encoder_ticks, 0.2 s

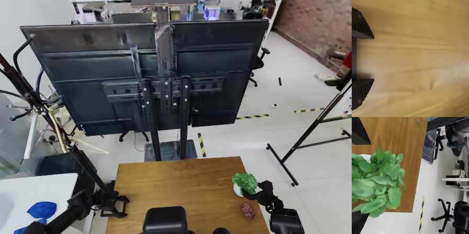R joints 50 -38 -61 -123 -42 44 39, 348 -538 141, 74 19 -65, 25 -97 0, 108. L joints -36 87 -68 -107 28 -3 -52, 301 275 16, -2 -59 -81, -100 3 0, 72. Camera -70 -36 1243, 70 -4 -71, -6 -100 0
2619,1615,1356,647,1570,2544,2490,108,1635,3041,1277,827,2362,2015,1462,72

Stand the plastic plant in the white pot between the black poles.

2593,1597,1396,667,1574,2536,2469,108,1635,3041,1277,827,2362,2015,1462,72
